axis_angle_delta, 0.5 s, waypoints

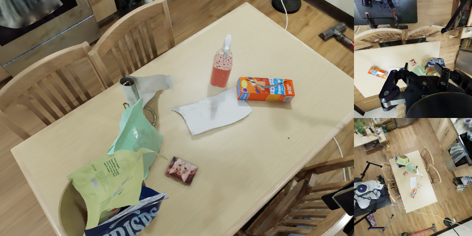R 402 152 528, 8 23 -97, 10 97 23, 88. Camera 499 395 918, 35 -29 -89, -64 -77 0

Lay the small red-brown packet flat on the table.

position: 16.6 3.5 -11.1; rotation: -0.38 0.09 0.92 11.7
